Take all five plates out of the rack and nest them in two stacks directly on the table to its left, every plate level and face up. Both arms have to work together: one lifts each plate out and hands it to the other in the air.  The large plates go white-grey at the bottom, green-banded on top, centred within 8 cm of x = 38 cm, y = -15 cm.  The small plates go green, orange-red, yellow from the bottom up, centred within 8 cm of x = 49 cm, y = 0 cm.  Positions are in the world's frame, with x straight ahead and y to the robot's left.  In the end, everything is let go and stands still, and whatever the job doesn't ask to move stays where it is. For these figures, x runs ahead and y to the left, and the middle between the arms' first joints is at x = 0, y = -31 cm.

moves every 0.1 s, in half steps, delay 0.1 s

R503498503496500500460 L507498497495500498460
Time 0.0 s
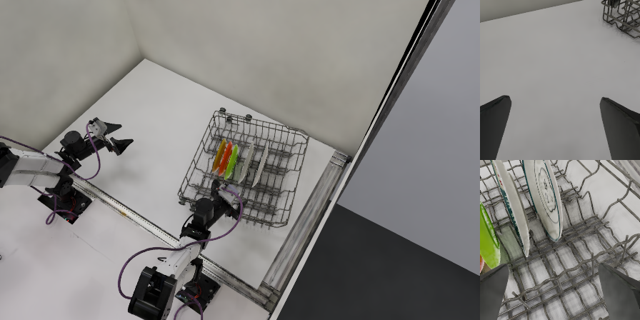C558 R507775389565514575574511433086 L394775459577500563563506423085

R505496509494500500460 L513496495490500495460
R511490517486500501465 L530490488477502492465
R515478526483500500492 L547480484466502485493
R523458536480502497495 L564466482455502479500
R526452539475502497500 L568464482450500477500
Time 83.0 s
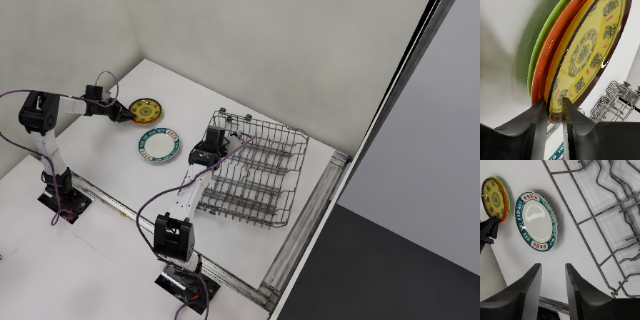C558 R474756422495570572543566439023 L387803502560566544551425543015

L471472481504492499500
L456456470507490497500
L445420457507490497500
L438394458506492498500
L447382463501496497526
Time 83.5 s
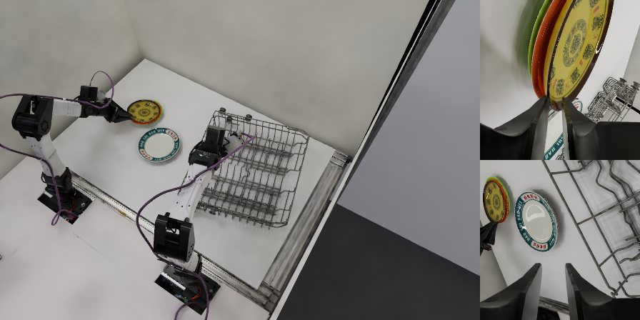C558 R474756422495570572543566439023 L383793499559564550548423541015

L458388458496500500526
L475420463491504499519
L482444466489506500500
L488478468489506500500
L489494472491506499500
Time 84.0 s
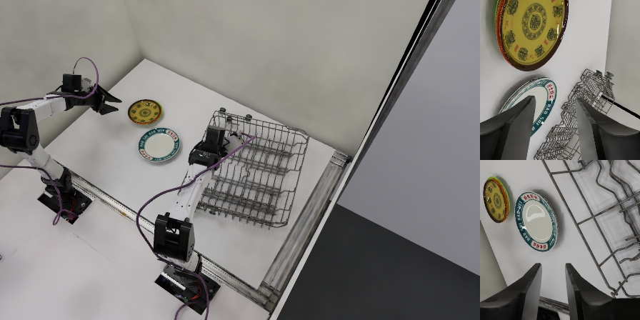C558 R474756422495570572543566439023 L378776496558563552547423542040

L492498480495506498500
L492494484
L493492488
L494490490
L495492491
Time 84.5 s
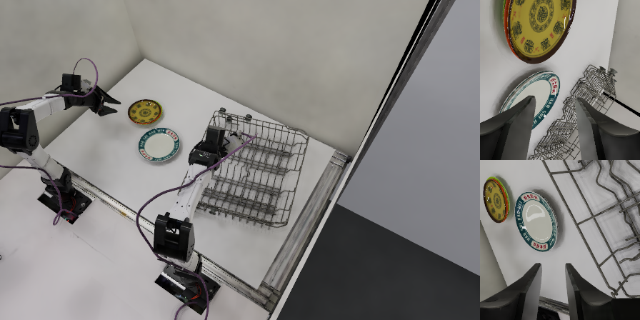C558 R474756422495570572543566439023 L377777495558565549547424544040

L497494493
L500496494
hold
hold
L500504500
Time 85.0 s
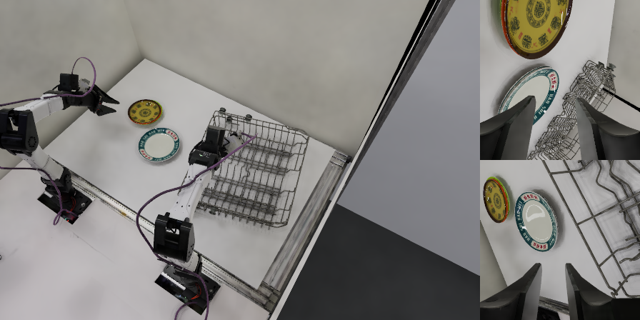C558 R474756422495570572543566439023 L377775494560563549547423542040

L500504500
L500504500
L500504500
L500504500
L500504500
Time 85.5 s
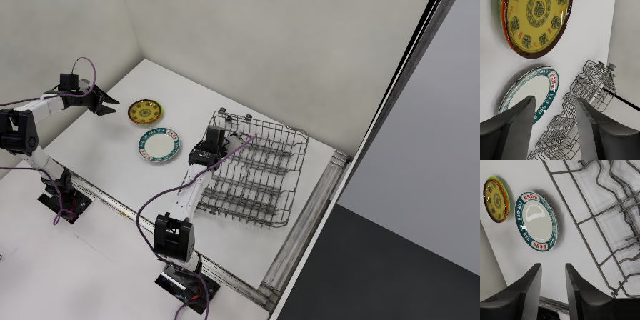C558 R474756422495570572543566439023 L377775494560563549547423542040

L500504500
L500504500
L500504500
L500504500
L500504500
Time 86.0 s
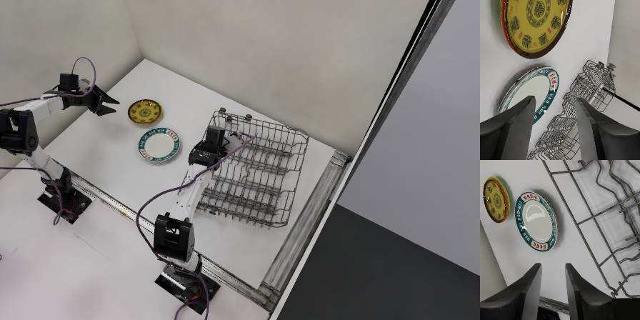C558 R474756422495570572543566439023 L377775494560563549547423542040

L500504500
hold
hold
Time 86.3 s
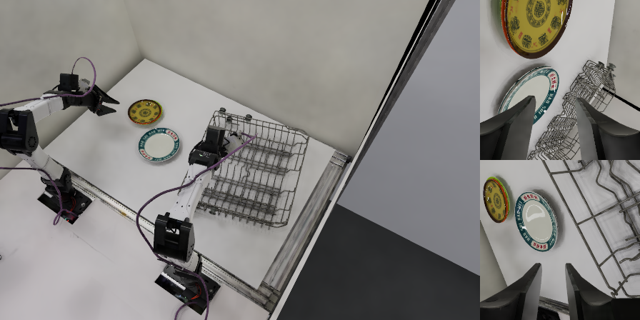C558 R474756422495570572543566439023 L377775494560563549547423542040

done
